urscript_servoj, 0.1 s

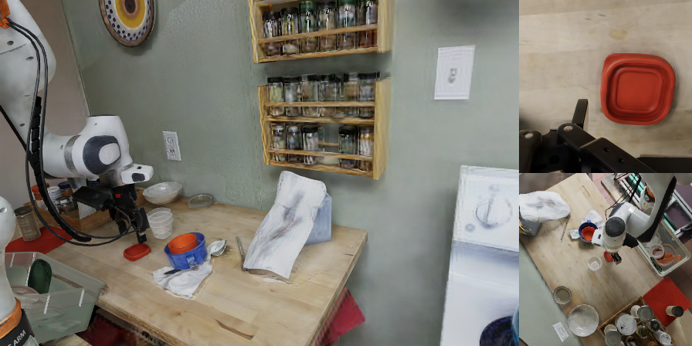R joints 14 0 7 -155 -1 156 26, 379 139 47, 1 -1 -100, 9 100 -1, 87. Camera -92 -620 496, 78 53 -33, 53 -84 -9
servoj([0.2373, 0.0005, 0.1169, -2.7119, -0.0210, 2.7185, 0.4476])
rq_move(1)

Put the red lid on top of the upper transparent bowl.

servoj([0.2328, -0.0044, 0.1132, -2.7080, -0.0019, 2.7042, 0.4556])
rq_move(0)
